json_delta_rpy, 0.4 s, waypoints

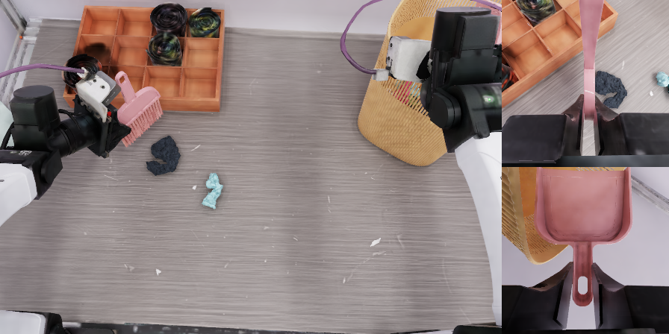R 416 -385 353, 69 -52 -50, 60 3 80, 25. L 405 224 121, 70 -52 -49, -59 -81 2, 10. Camera 4 -33 863, 40 1 -92, 5 -100 2

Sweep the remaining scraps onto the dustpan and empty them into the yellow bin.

{"right": {"position": {"x": -2.0, "y": 6.4, "z": -8.2}, "rotation": {"roll": 8.6, "pitch": -1.5, "yaw": -1.9}, "grip": 0.00}, "left": {"position": {"x": -0.2, "y": -0.4, "z": 0.1}, "rotation": {"roll": -0.1, "pitch": 0.0, "yaw": -0.1}, "grip": 0.00}}
